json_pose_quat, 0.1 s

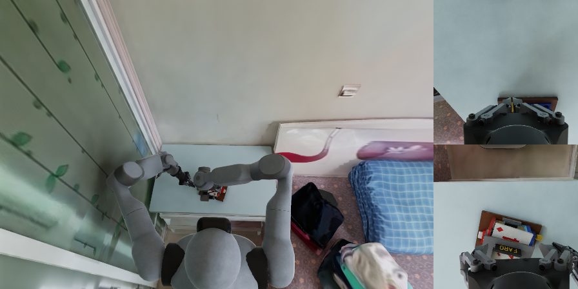R 438 56 133, 25 -2 -97, -1 100 -3, 89. L 494 163 42, -14 -52 -84, 97 -26 0, 4. Camera -103 -24 1396, 56 3 -83, 3 -100 -2
{"right": {"position": [0.438, 0.056, 0.133], "rotation": [0.126, -0.006, 0.992, -0.013], "gripper": 0.089}, "left": {"position": [0.494, 0.163, 0.042], "rotation": [0.169, 0.761, 0.584, -0.224], "gripper": 0.004}}

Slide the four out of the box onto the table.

{"right": {"position": [0.434, 0.059, 0.125], "rotation": [0.125, 0.044, 0.991, -0.014], "gripper": 0.090}, "left": {"gripper": 0.003}}
